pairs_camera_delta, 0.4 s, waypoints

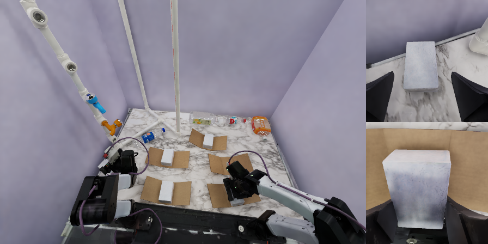R 269 386 769, -4 52 85, 98 -13 12, 61. L -399 238 829, -87 -15 47, 45 -65 62, 87. Camera 851, 2 -69 -73

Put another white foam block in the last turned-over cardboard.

R: position x=-4 y=-1 z=+9 rotation rx=+1.9 ry=-0.8 rz=+0.8 grip=-7 | L: position x=+0 y=+0 z=+0 rotation rx=+0.0 ry=-0.1 rz=+0.0 grip=+1
